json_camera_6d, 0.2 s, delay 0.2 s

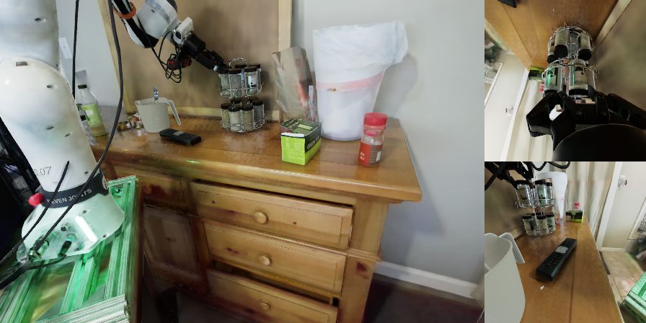R -64 -339 930, 80 60 7, 27 -46 85, 56. Camera 348, -8 -88 -46
{"arm": {"position": [-0.064, -0.339, 0.930], "rotation": [-0.538, 0.656, 0.529, 0.268, -0.462, 0.846], "gripper": 0.056}}

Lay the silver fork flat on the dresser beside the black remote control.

{"arm": {"position": [-0.118, -0.369, 0.931], "rotation": [-0.579, 0.662, 0.475, 0.192, -0.455, 0.869], "gripper": 0.050}}
